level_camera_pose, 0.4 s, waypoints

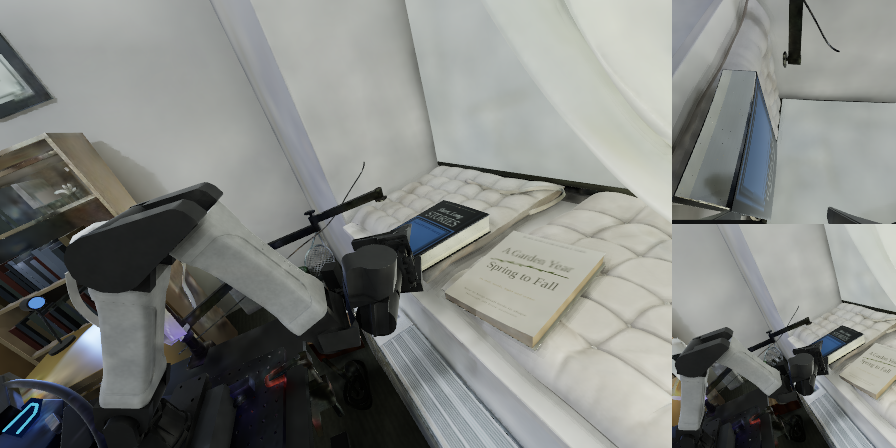R 43 299 412, 27 11 96, 2 -99 11, 74. Camera 446, -17 43 88, 93 37 0
R511575353527511596502401511074

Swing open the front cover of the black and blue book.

R509568356528511595505401510074
